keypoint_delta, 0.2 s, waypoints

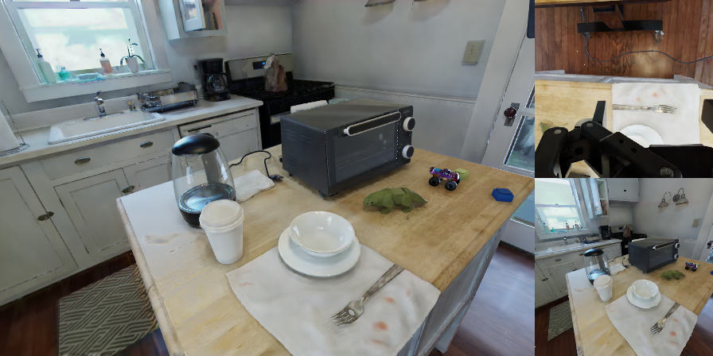R 216 4 216, 22 97 -7, -77 13 -62, 88. Camera 413, -3 47 88, 100 7 0

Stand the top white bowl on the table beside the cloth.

R470562539487506510494500500
